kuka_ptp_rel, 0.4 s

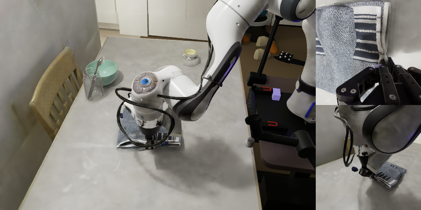R joints 27 43 2 -93 -19 128 36, 593 278 47, 0 -26 -97, -9 96 -26, 9. Camera 482 1018 862, 9 -75 -65, -99 -12 0

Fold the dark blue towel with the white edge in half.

PTP_REL {A1 0.23, A2 0.60, A3 -0.08, A4 0.20, A5 -0.12, A6 0.32, A7 0.30}
GRIP(0.3)
